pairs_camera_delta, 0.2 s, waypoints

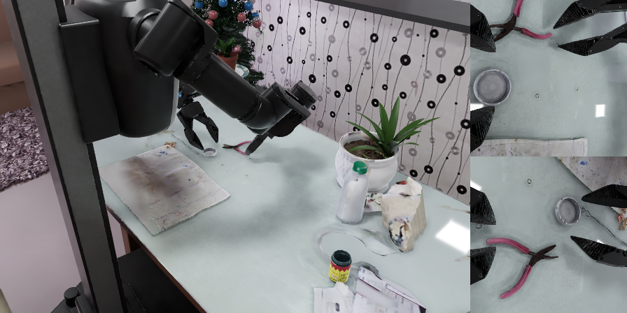R 51 -24 1489, -54 58 61, 38 -48 79, 27. L -92 -41 1510, 51 86 -3, -68 38 -62, 66. Camera 803, 0 -85 -53

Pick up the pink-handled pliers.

R: position x=+1 y=-3 z=+2 rotation rx=+0.2 ry=-0.2 rz=-0.4 grip=-1 | L: position x=-3 y=+1 z=+0 rotation rx=+0.4 ry=+0.8 rz=+0.5 grip=+5
